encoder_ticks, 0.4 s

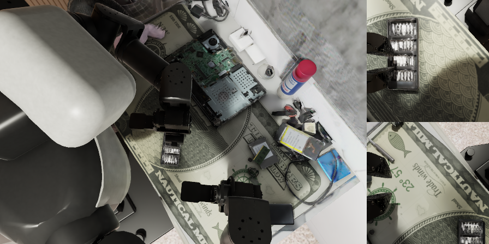R joints -58 -80 91 -139 28 12 71, 256 -260 105, 0 0 -100, 62 78 0, 27. L joints -44 19 -76 -98 -50 -55 -89, 241 -18 33, 1 0 -100, 63 78 1, 19. Camera 148 -201 964, 15 23 -96, 84 -54 0
1384,1133,3078,470,2372,2181,2858,27,1553,2268,1179,937,1483,1426,1032,19

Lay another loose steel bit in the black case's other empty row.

1384,1133,3078,470,2372,2181,2858,26,1526,2267,1142,945,1478,1449,1066,14
